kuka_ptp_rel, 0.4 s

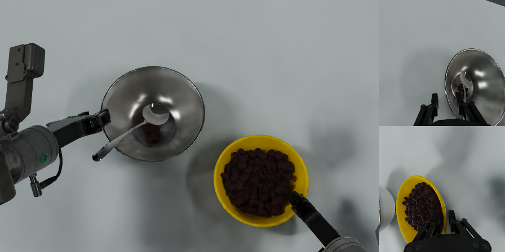R joints 5 60 -62 -112 113 -23 -22, 351 -189 36, 68 25 -69, -42 -64 -64, 14. L joints -5 23 17 -99 -68 48 26, 480 128 80, 60 -38 -71, -6 -90 43, 30. Camera 122 -16 895, 39 0 -92, -1 -100 0

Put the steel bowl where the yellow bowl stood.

R: PTP_REL {A1 -1.53, A2 3.57, A3 0.30, A4 -4.16, A5 0.63, A6 -1.44, A7 -0.10}
R: GRIP(31.2)
L: PTP_REL {A1 2.33, A2 0.84, A3 -2.67, A4 -4.42, A5 -2.44, A6 2.35, A7 2.18}
L: GRIP(31.5)
